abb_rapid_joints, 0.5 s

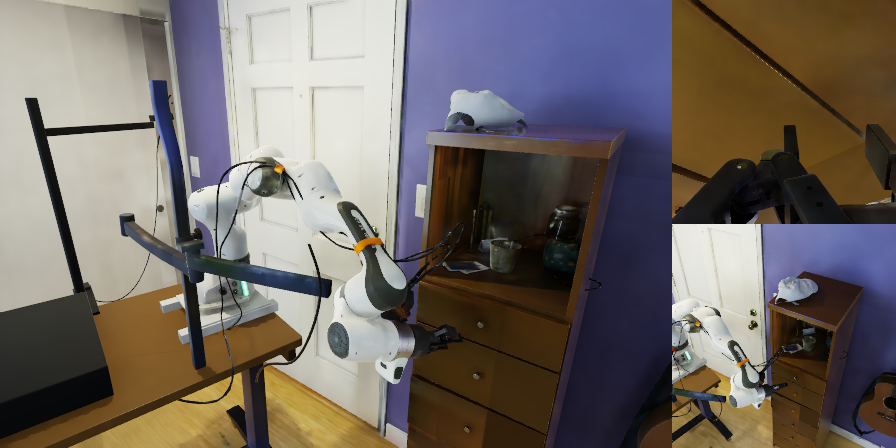R joints -75 56 -16 -82 94 104 -3, 724 256 -498, 13 93 -34, 66 18 73, 45. Camera 1202 -466 77, -75 58 -31, 61 79 0
MoveAbsJ [-75.3,55.6,-16.3,-81.7,94.1,103.7,-3.0], vmax, fine, tool0;
g_MoveTo 44.9;

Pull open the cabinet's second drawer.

MoveAbsJ [-78.5,68.2,-13.5,-68.5,97.8,103.7,-8.4], vmax, fine, tool0;
g_MoveTo 44.1;
